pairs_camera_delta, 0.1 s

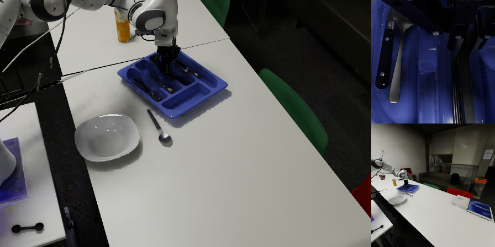R -73 -219 1711, -1 69 72, -76 47 -45, 11. Camera 1111, 0 -69 -72

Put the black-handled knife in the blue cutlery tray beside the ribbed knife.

grip=+14
